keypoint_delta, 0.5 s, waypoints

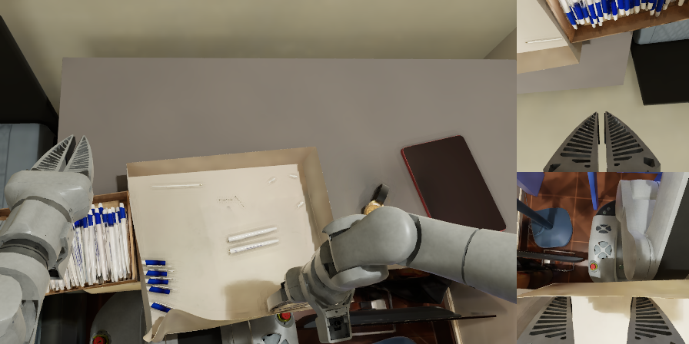R 215 866 76, 1 100 -9, -98 0 -17, 105. L -190 660 292, 0 54 84, -100 0 -1, 10. Camera 881, 14 92 37, 99 -15 0

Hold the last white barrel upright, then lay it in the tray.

R501500501492500497509500501 L500500500495500500504501500
